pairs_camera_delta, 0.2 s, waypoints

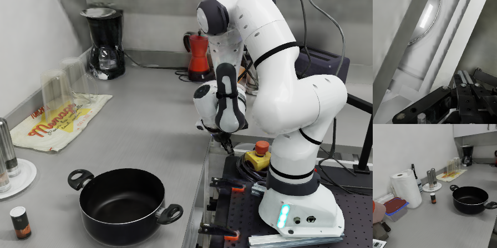R 183 127 1569, 39 71 59, 21 56 -80, 0. Camera 834, 0 -87 -50

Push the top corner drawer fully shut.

position x=+38 y=-4 z=+14 rotation rx=-1.6 ry=-10.3 rz=-17.4
